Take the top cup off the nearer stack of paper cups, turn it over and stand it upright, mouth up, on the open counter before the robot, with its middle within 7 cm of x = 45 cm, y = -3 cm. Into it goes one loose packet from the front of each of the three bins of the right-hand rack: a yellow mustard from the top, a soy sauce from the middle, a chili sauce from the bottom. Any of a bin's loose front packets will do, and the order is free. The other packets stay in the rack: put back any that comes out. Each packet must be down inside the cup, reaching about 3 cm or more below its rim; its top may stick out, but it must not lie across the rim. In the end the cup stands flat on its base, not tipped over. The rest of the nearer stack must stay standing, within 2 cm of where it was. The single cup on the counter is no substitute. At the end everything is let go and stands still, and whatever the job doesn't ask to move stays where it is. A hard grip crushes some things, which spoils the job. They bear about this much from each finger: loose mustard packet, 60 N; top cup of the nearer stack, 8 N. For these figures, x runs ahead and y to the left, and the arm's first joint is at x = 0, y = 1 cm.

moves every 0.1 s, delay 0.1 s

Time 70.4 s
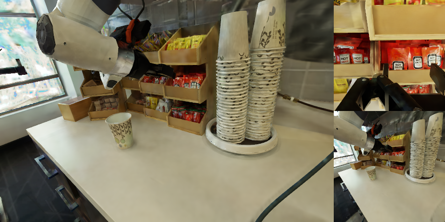C524 R496531395559542569576499435065e377445309

R498501499
R498501499
R501504503500500500492
R503506507500500500492
R509512517500501500493
R516518526
R517517524
R523519526499501501500
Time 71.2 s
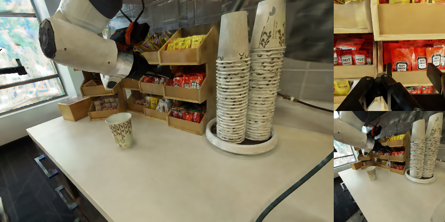C524 R496532398560541568575500434057e379445309

R525519525
R524517524
R523517523
R521515521
R518513519499500500500
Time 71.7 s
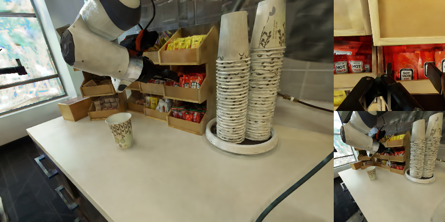C524 R501537404561541567574500433057e391448310

R516512516
R515511514
R514510512
R514509510
R512510510
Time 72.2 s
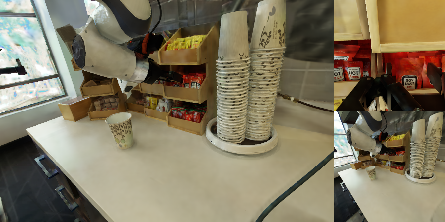C524 R504539408562541567574500432057e397450311

R511510510e514508510
R509510509e511507510
R507509509
R506507508
R505506507
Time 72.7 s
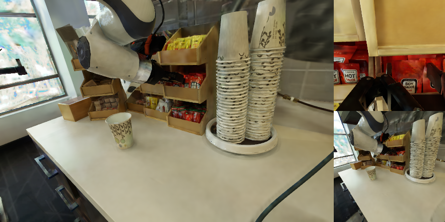C524 R506540409562541567574499432057e399451312

R505506506
R505506506
R504506505
R503506504
R502504503
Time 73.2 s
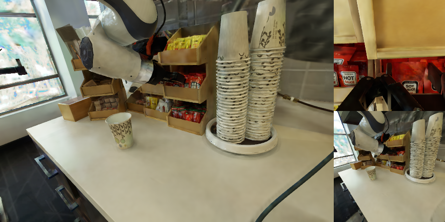C524 R507541411562542567574499432057e400451313

R500502501
hold
R499499499
R499498499
R498498499
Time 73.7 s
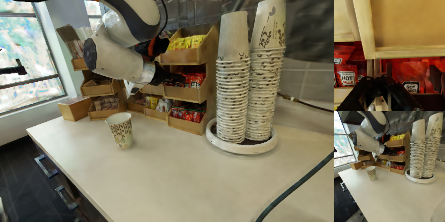C524 R508542411561542567574499433056e402452314

R498498499
R499498499
R499498499
R499498499
R499498499
R499498499
R499498499
R499498499
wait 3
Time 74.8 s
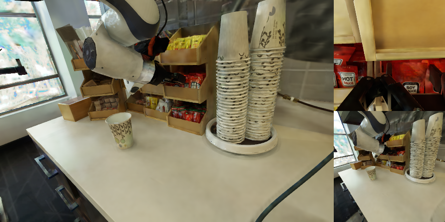C524 R508541411561542567574499433056e401452313

R499501499500500500474
R499501499500500500474
R499501499500500500476
R499502499500500500483
R500502499500500500484
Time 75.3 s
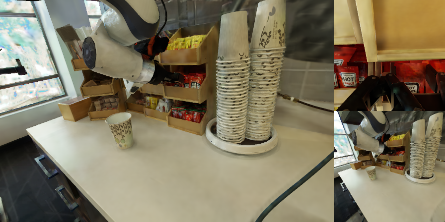C524 R507541411561542567574499433046e401452313

R500502499500500500485
R500502499500500500485
R500502499
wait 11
R499499498501500499490
R499496496502500498490
R497490493505500496490
R495484489507500494490
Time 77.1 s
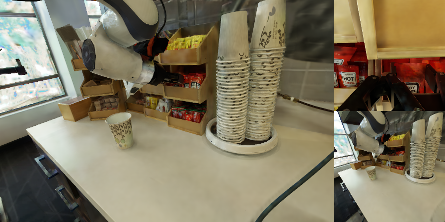C524 R507541411562540568574499433045e400452313

R491478485509500491490
R488472482511501490490
R485470480510501490490
R483468478509501491490
R481470476506501494490
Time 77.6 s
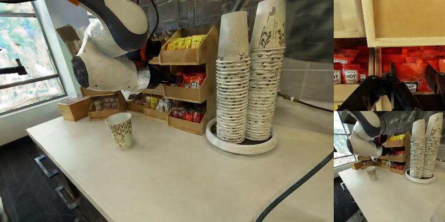C524 R505538408564528572575500434046e395449311

R480472474503501496490
R476475471500500499490
R472480467496498502490
R464486466492495505490
R459491467487492508490
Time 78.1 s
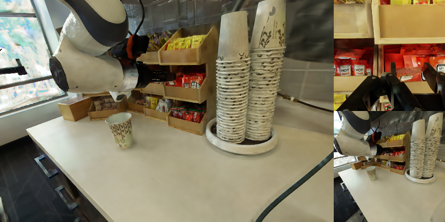C524 R497532399562525574576500436046e382445307

R454495470484490510490
R452497474483489511490
R452494480483488511490
R453492482483488510490
R453493486483489510490
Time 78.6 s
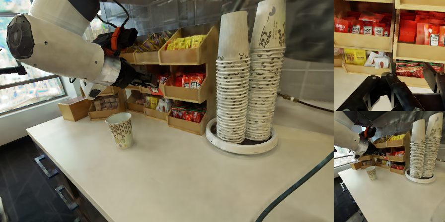C524 R481537388545550574586499449045e365444303

R453495488483491509490
R466492494488494505490
R466494497488494505490
R467495500488494504490
R470495502489494504490
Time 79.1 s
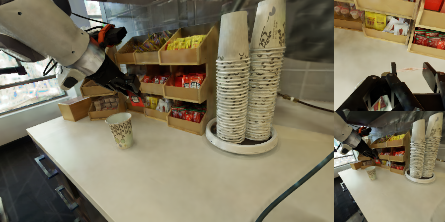C524 R466541382529571565591500459045e353445298

R474494503490495503490
R479492503492496502490
R484490503493497502490
R487489504494497501490
R491487505496497500490
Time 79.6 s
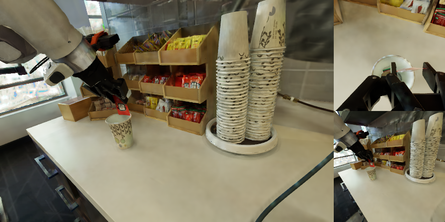C524 R455545380520581554593500464045e345447298

R494486507497497499490
R495485507498498499490
R496485508498498499490
R495485509498497499490
R496484509498497499490
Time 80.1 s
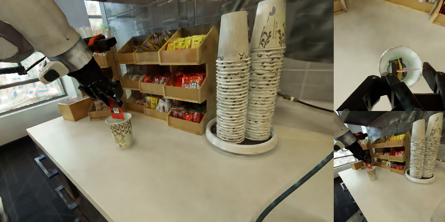C524 R451547379517585549594501466045e342448298

R499483510
R502482510
R504482511502499498490
R505482511502499498490
R505482511502499498490
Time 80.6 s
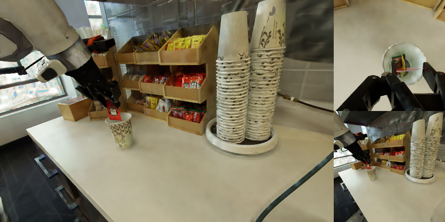C524 R449547378516587547594501467045e340448299

R505483511502499498490
R504486510
R503492507
R502497503
hold
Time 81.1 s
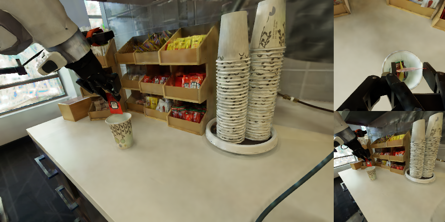C524 R450542381517586549595499468045e339449299

R501502500
R500503500
R500503500
R500503500
R500502500
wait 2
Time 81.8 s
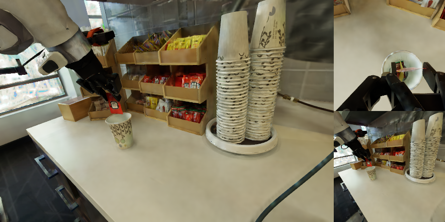C524 R450543381517586549595500468045e340449299

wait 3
R500503500498500500490
R500506500496500501490
R500514499490500503490
R501521499485500505490
R501527499482500507490
R502527501482501508490
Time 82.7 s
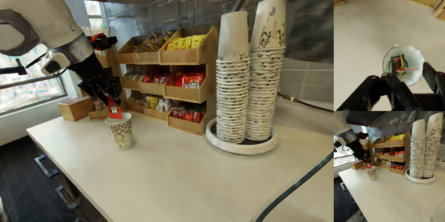C524 R449547380515591539595498469045e341448302

R502522502486501507490
R502518503490501505490
R502515503494500504490
R501513502495500503490
R501512502496500503490
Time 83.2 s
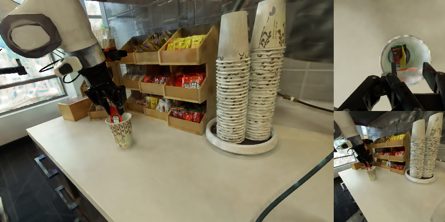C524 R450555379509597523595498469045e349447308

R501510502497501502490
R501506503
R501506503
R501506503
R502507502
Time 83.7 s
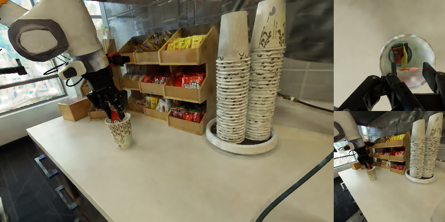C524 R449559379507598520595500468045e352446310

R502505502
R503504502
R503502502499500499514
R503501502499500499505
R503500502500500499505
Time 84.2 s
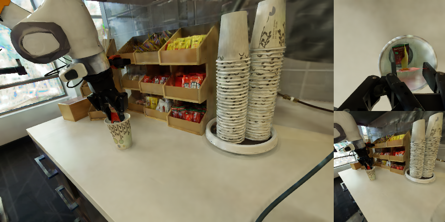C524 R449561379506598520595500468048e353446310

R503500502
R503500502
R502500502
hold
hold
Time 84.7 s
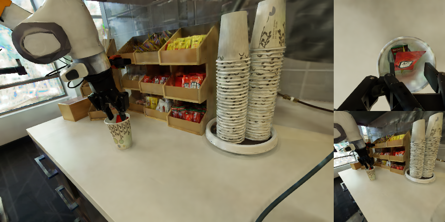C524 R450561380507598520595500468049e354446310

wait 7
R499495499
R499490499
R498479495
R497468490
R493458478
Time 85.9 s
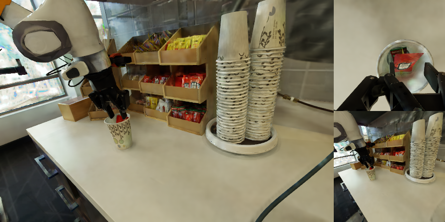C524 R451559380507598520595500468049e353446310

R490451468
R486454461499499499539
R483459459500498499539
R482471466500497499537
R482481471500497500528
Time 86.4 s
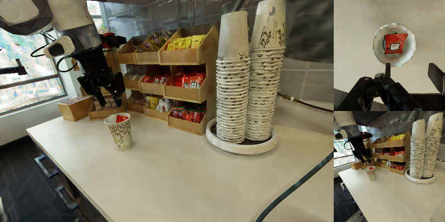C524 R451544370508598519594500466064e341449308

R484492481500497500519
R486497488500497501511
R487500493500497501500
R488501495501497501500
R489501495501497501500
